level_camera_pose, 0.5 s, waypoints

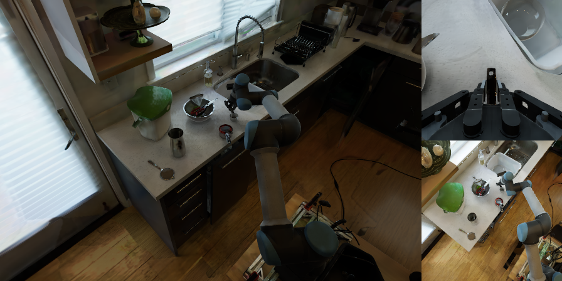R 139 1028 1263, -12 94 31, 97 5 23, 17. Camera 1079, 0 73 69, 100 0 0
R535757566488594531597505523017

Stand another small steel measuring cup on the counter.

R535759566488595530597505523032
